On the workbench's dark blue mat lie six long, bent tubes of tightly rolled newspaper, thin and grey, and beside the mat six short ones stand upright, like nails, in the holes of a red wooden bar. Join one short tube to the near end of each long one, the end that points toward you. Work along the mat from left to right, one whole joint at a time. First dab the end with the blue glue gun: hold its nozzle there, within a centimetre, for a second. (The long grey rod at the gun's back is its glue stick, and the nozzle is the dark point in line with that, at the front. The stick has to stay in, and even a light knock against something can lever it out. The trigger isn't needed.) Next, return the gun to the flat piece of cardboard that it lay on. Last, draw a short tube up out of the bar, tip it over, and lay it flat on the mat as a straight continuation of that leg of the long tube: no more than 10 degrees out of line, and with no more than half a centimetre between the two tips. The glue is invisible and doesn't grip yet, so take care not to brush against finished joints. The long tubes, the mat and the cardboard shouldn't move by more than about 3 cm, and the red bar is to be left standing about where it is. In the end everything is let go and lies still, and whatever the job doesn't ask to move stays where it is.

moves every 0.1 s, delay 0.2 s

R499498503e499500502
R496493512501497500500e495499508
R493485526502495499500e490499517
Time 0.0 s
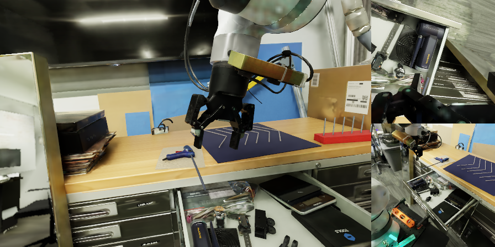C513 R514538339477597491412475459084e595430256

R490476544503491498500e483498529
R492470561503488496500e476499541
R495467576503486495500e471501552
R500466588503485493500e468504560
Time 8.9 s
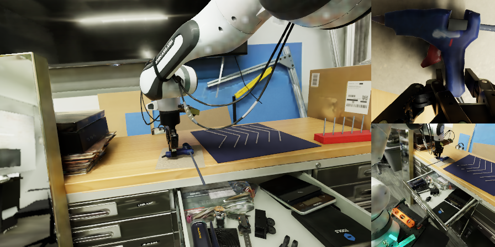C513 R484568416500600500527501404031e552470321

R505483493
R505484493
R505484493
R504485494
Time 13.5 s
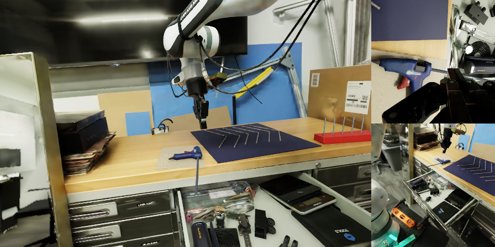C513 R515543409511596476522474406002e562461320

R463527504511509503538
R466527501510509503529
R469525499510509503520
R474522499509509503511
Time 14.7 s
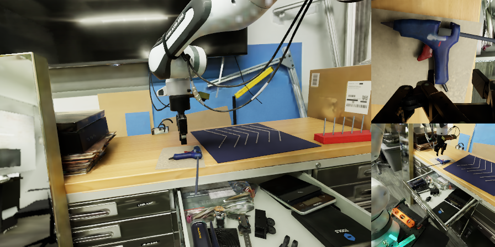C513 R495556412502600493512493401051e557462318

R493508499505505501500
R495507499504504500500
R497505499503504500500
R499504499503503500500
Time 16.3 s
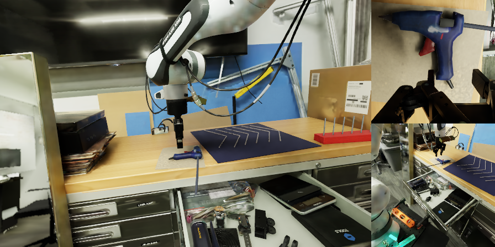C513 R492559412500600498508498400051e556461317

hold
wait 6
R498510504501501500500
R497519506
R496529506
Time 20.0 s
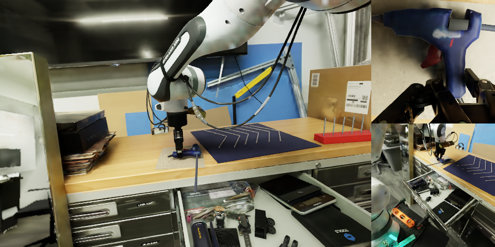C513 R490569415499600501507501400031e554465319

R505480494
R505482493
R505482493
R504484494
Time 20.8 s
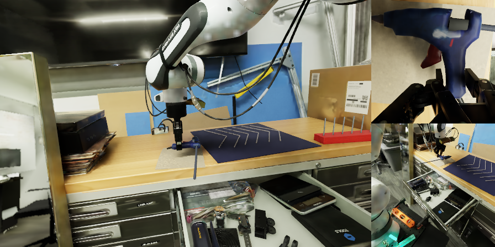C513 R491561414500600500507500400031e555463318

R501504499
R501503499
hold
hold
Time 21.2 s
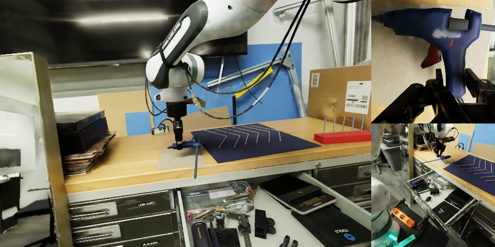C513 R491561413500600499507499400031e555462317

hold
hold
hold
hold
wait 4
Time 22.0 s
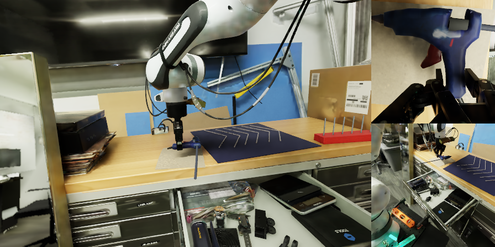C513 R491561413500600500507500400031e555462317

hold
R511498498495498500490
R521495497491496499490
R534491494486494499490
R542486494482492500490
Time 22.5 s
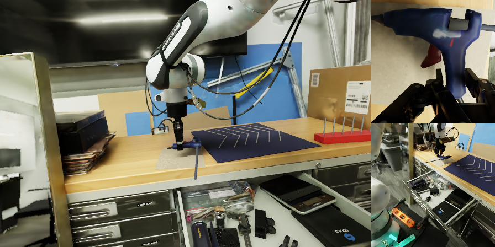C513 R492562413501600499507499400031e556462318

R537485495482491501490
R534485494481491503490
R531486493480491504490
R527489493480491505490
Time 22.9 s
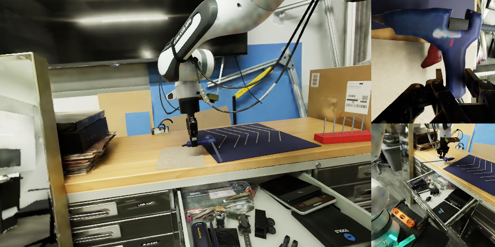C513 R507559412506599486511485402031e560462320

R520500496482492506490
R513510499485493506490
R506516500488494506490
R499514501490495506490
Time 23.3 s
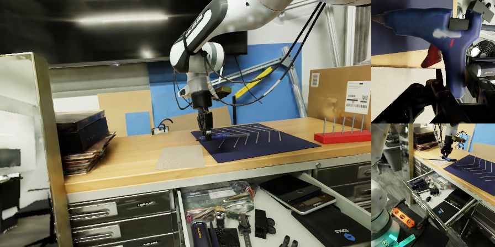C513 R519555409508595471517470406031e563463323

R494513501493497506490
R491511502494497506490
R490510502495498506490
R490510502496498506490
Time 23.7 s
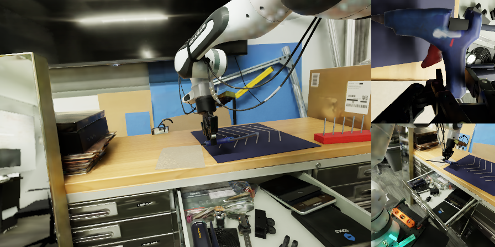C513 R522559408509593466519464409031e564467326

R490509502496498506490
R491509503496498506490
R491510503497498506490
R490510504497499506490
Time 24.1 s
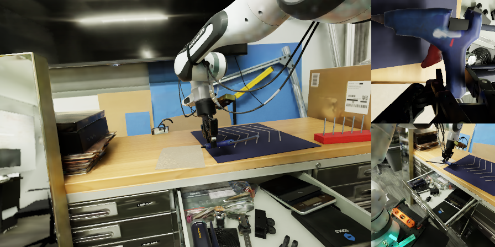C513 R522562408509593465520463409031e564468327

R490508505497499506490
R490506505497499506490
R490504505498499506490
R490503505498499506490
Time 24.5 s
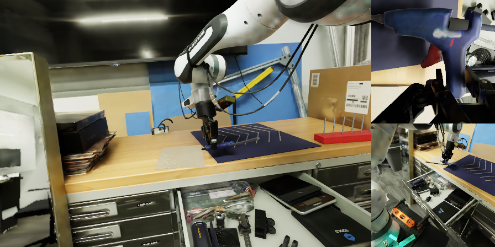C513 R522563408510593464520463409031e563469327

R490503505498499506490
R490503505498499506490
R492503505498499506490
R495502505499499504490
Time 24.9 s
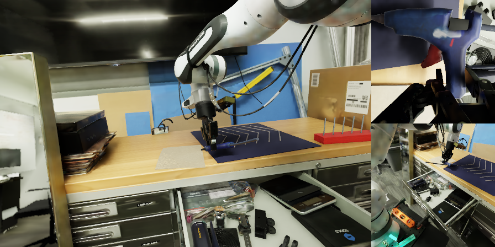C513 R521564408508593463520462410031e563469327

R497500503
R498499501
R499498499
R500498497
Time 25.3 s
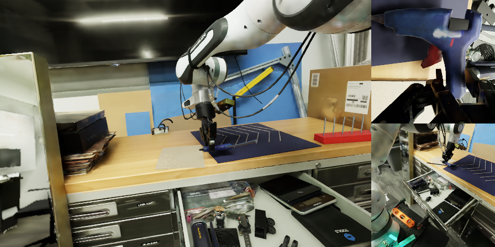C513 R520565409505593463523463410031e564471329

R501498497
R502499497
R502499498
R501499498
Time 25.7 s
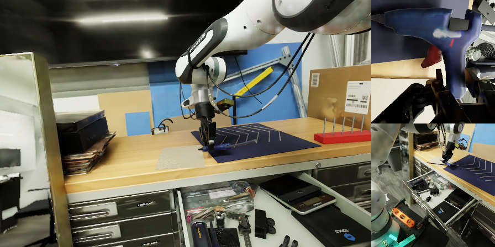C513 R519565409504593463523463410031e564472329

R501499499
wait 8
R501490499
R501481499
R490471502503500500490
R478466504507500501490
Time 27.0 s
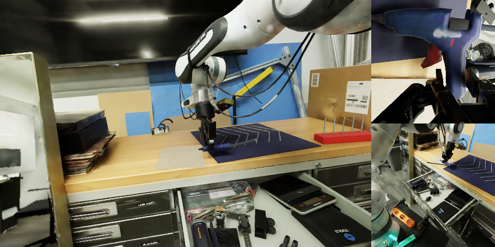C513 R519564409505592462523462410031e564471329

R465478506511500501490
R456492506514500501490
R456506508514501501490
R458515507515501500490
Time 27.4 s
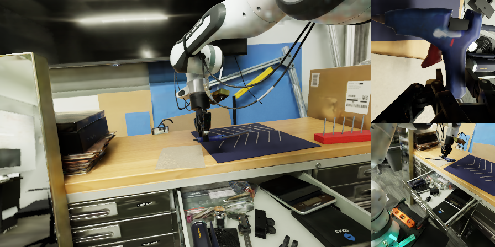C513 R513555410503595468525468409031e562468326

R461518508516501500490
R465516509516500500490
R465517509516500500490
R464518509516501500490
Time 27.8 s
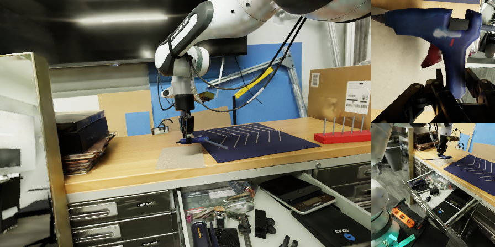C513 R497557412501598481527482405031e558468323

R471517508514501500490
R481524506510501499490
R490532506507501499490
R497533508505501499490
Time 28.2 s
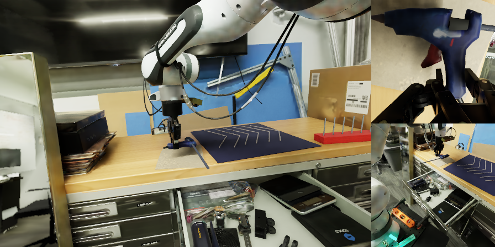C513 R486561413499600494528494404031e554468321

R501532508504501499490
R501526508504501499490
R500521507504501499490
R500514506504501499490
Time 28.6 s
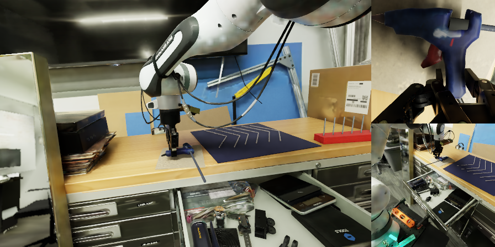C513 R484568413500600496528496404031e552470321

R500510505503501499490
R500507505503501499490
R500507505503501500490
R499507505503501500520
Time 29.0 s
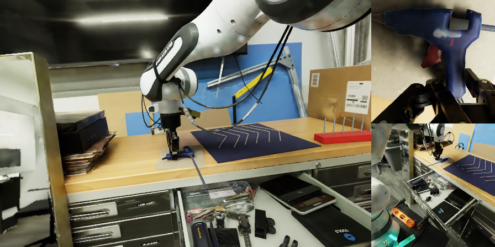C513 R485571413500600496528497404031e552471322

R500507505503501499520
R500506503503501499520
R499506501502501500513
R499505499
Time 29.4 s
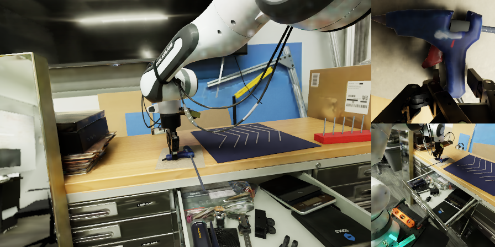C513 R485571414500600498527498404043e551471322

R499503498
hold
hold
hold
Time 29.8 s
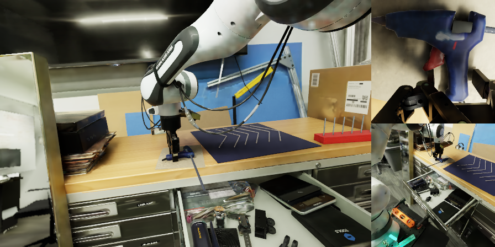C513 R485573415500600500526500404051e551471322

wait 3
R501492500
R501484500
R501472500
R501461500
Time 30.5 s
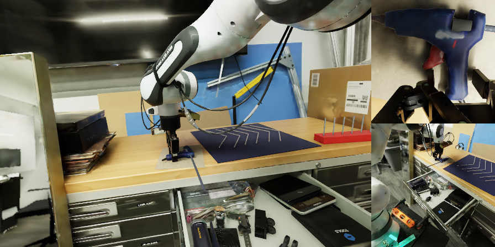C513 R484573414500600500526500404051e551471321

R502457498
R503457498
R503469498
R503481498
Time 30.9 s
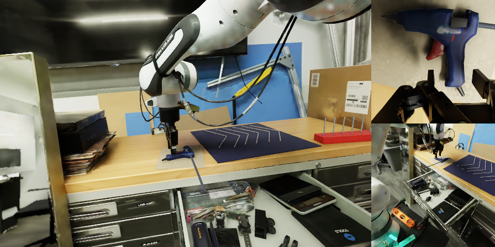C513 R484564415499600501526502404051e552468320

R503492498
R502496498
R502497498
R502497498
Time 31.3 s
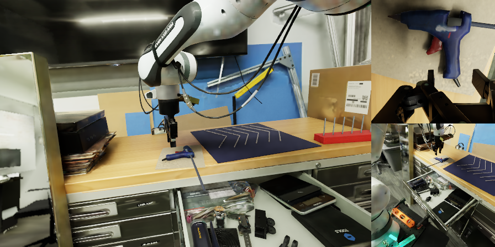C513 R484559415499600501526502404051e553466319

R501497500
R500497501
R500498502
hold
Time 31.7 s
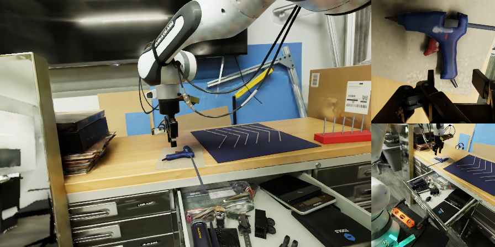C513 R485558414500600500526500404051e553466319

R499502501
R499502501
R499502501
R499502501
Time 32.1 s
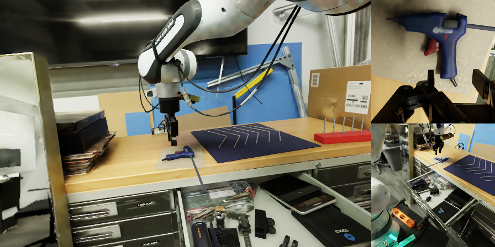C513 R485557414500600500526500404051e553466319

hold
hold
hold
hold
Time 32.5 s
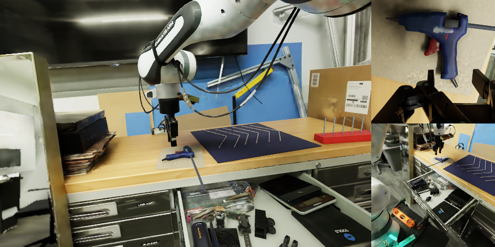C513 R485558414500600499526499404051e553466319

R503500502500500499500e500500500
R514501508502500497500e503499501
R531502517504501494500e508496502
R551502526506502491500e513493503
R570503533509503489500e519489503
R587502537510504486500e524485502
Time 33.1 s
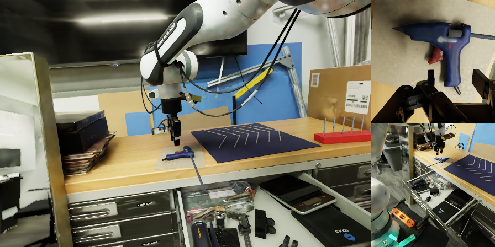C513 R491558419505600503526502403051e555466321

R601501538512503484500e529480500
R612496535513502482500e533474496
R620492530514500481500e536470492
R624488522514499480500e539466489
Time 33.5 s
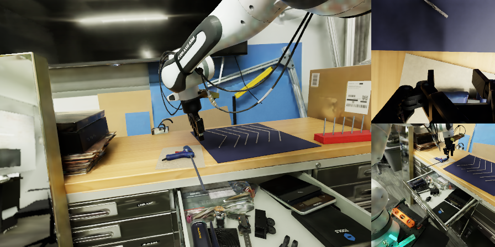C513 R516559433521597512524507403051e561465323

R626486514513497480500e540465485
R624486505511495480500e541464482
R620487496509493481500e540465479
R613488488507491481500e539465477
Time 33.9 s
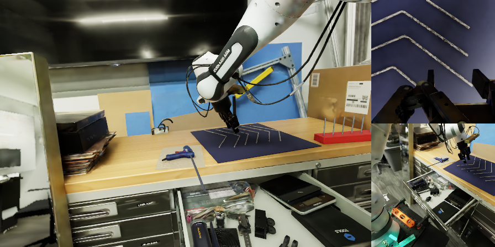C513 R556556446543586526527515405051e571461324

R605490479506490483500e537466474
R595492472504489484500e535467472
R585495465502488486500e532468470
R574498459500487488500e529470469
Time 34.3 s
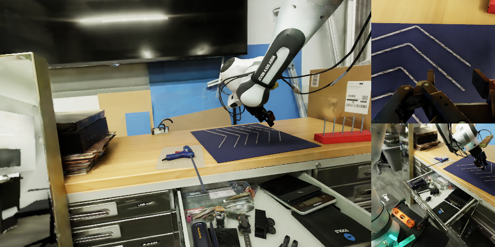C513 R594553449560571537537515409051e582455322

R563501455498487490500e526472468
R553503453497488492500e522474468
R543505453496489494500e519476469
R533506454496490496500e515479471
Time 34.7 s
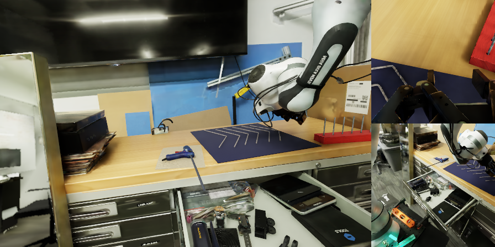C513 R621552443567560545550509414051e591449317

R523506458496491497500e512481473
R514505463496492499500e508483476
R505504469497494501500e505486480
R499502476498496502500e502488483
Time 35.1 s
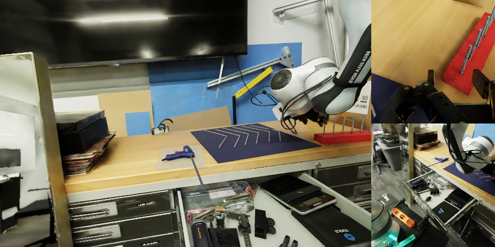C513 R634553435567556549558501419051e597446313

R495501480499498502500
R493501483499498503500
R494501484499499503500
R495501485499499503500
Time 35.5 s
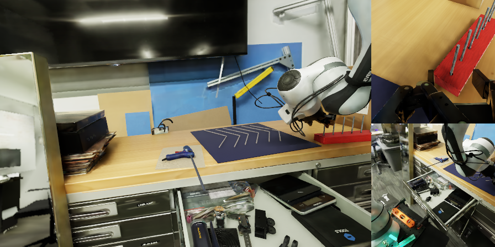C513 R636554432567555550560499420051e598445311

R495501485499499503500
R496501486
R498500489
R499500494
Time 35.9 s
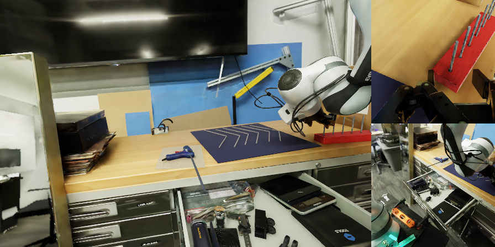C513 R635554430566556550561499421051e598444310

R500500498
hold
R501501502
R501501503
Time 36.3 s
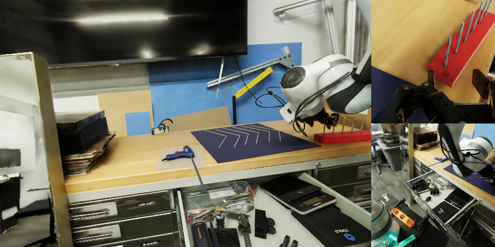C513 R635554428565558550561500421051e598442307

R501501503
R501501503
R501501503
R501501503
R500501503
R500501503
R500501503
R507508508500500500477
R512514512500500500477
R513515513500500500480
R514516514500499500490
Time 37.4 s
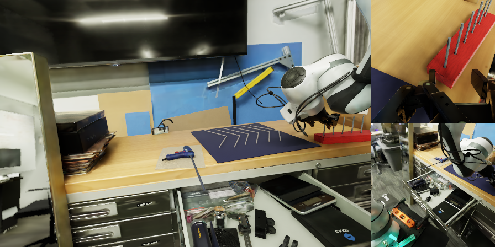C513 R636554428565558550561500421043e598443308

R513514514
R511512514
R510510512
R508508511
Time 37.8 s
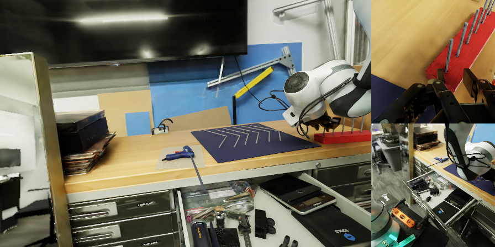C513 R640559431565558550561499421028e599446312

R507507510
R507505509
R507505509
R506504508
